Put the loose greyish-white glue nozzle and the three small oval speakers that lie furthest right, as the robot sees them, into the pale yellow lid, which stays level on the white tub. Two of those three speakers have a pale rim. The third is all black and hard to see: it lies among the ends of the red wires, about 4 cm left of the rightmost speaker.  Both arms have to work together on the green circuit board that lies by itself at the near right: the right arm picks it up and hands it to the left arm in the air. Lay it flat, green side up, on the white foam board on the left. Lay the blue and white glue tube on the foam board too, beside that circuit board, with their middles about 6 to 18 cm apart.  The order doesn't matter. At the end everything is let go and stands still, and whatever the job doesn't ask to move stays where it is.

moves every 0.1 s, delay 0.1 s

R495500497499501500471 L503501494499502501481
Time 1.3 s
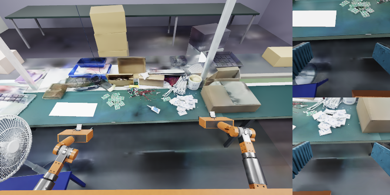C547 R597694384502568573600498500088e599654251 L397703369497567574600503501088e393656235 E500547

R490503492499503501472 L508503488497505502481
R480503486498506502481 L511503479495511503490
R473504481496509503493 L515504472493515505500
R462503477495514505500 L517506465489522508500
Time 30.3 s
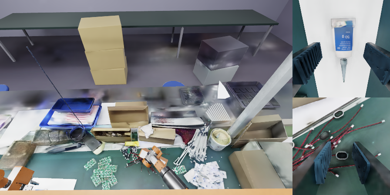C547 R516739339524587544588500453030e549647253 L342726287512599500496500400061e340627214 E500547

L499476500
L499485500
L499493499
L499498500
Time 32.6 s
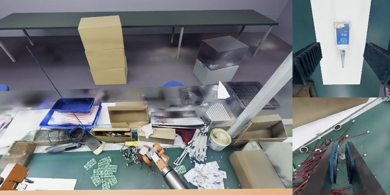C547 R517724339525587543587500450000e550648249 L342718287512599500495500400061e337623212 E500547

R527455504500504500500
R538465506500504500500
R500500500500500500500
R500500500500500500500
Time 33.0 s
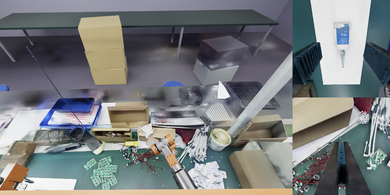C547 R526712341527586543585500447000e552650246 L342718287512599500495500400061e337623212 E500547

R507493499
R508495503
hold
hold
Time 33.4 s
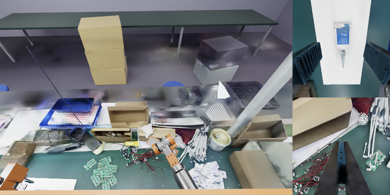C547 R531710342526587542585500447000e558650247 L346718286512599500496500400061e342623211 E500547

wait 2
R497504497500497500531
R494507495500494500531
R492513491500487500524
R490517488500480500511
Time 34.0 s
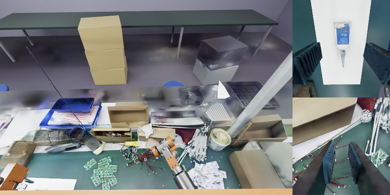C547 R528713340521587544590500457030e561651244 L346718286512599500496500400061e342623211 E500547

R489520484500475499500
R488522483500471499500
R490522486500475500500
R493521490500481500500
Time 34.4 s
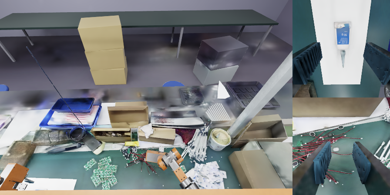C547 R522722334502587549600500494031e571654239 L346718286512599500496500400061e342623211 E500547

R495521495500489499500
R496521500500496499500
R497518504
R499515506
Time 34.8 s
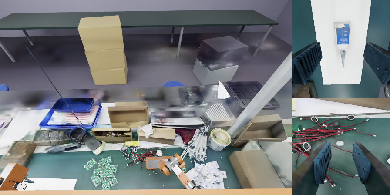C547 R520730333498587549600500505031e576655239 L346718286512599500496500400061e342623211 E500547

R500508504
R500502501
hold
hold
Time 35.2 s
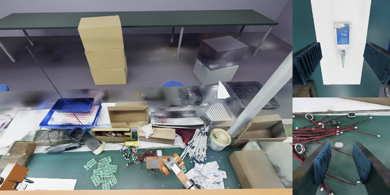C547 R521732333498587549600500505031e575655241 L346718286512599500496500400061e342623211 E500547

R499503503500502500500
R498506505500504500500
R497509507500505500500
R497510508500506500500
R498509507500504500500
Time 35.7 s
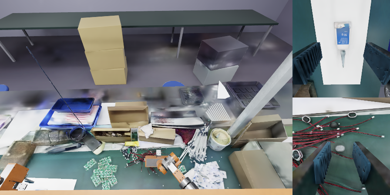C547 R520735336502587549600499497031e572654243 L346718286512599500496500400061e342623211 E500547

R498509506
R500507504
R500504503
R500503502
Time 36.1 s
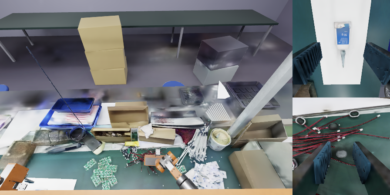C547 R519738338502587549600499496031e570654246 L346718286512599500496500400061e342623211 E500547

R500502502
hold
hold
hold
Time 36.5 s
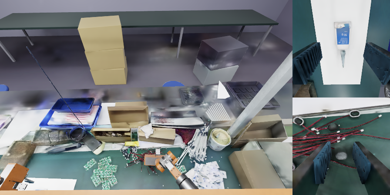C547 R519739338502587549600500496031e570654247 L346718286512599500496500400061e342623211 E500547

hold
R500501500
hold
R500501500500500500469
R500501500500500500469
R500500500500500500479
R500500500500500500484
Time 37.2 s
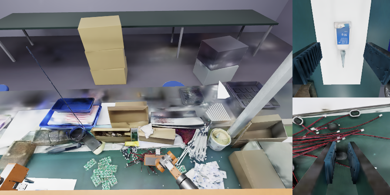C547 R519739338502587549600499496017e570654247 L346718286512599500496500400061e342623211 E500547

R500501500500500500484
R500500500500500500484
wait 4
R500494500
R500487500500501500490
R500474500500503500490
R500465499500504500490
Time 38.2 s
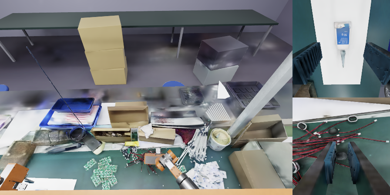C547 R520734339504587549600499494017e569654246 L346718286512599500496500400061e342623211 E500547

R505454502501506501490
R512448502501507501490
R526454505501508500490
R538463507500510500490
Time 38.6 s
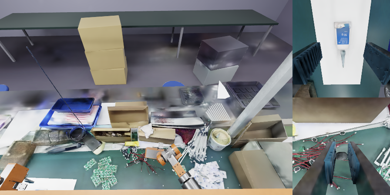C547 R524713340508587549599500484017e570654243 L346718286512599500496500400061e342623211 E500547

R552477508500511500490
R561486510500512500490
R566492510500513500490
R565494510500513500490
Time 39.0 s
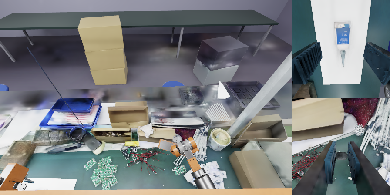C547 R549706344516587547594500467017e576655243 L346718286512599500496500400061e342623211 E500547

R566494510500513500490e517502501
R565493510500514500490e515501503
R564494509500514500490
R565494510501513500490
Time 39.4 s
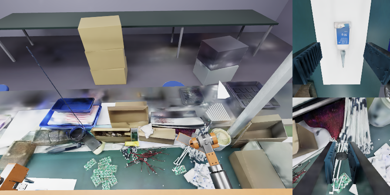C547 R576704347525587542586500449017e584656245 L346718286512599500496500400061e342623211 E500547

R566493510501512499490
R566493510500511499490
R565493511500510500490
R566493511500510500490
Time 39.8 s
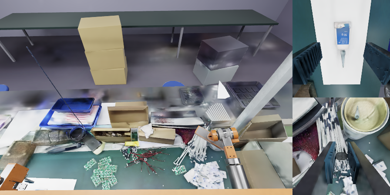C547 R603701352532587538576500435016e595655249 L346718286512599500496500400061e342623211 E500547

R560503512500507500490
R553512514500505500490
R540524514
R529530515
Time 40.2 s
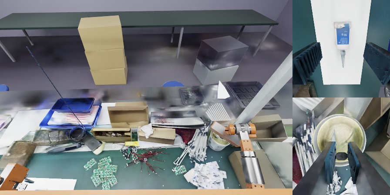C547 R626706358535587535571500429016e603654254 L346718286512599500496500400061e342623211 E500547

R518527511
R511521508
R507516506
R505512505
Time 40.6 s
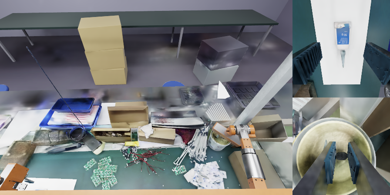C547 R630716362535587535571500430016e606653258 L346718286512599500496500400061e342623211 E500547

R502506503500500500514
R501502500500500500508
hold
hold
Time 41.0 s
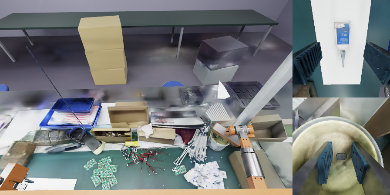C547 R631717363535587535571500430025e606653258 L346718286512599500496500400061e342623211 E500547

hold
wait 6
R497494498
R495488496500499500500
R489477491501497500500
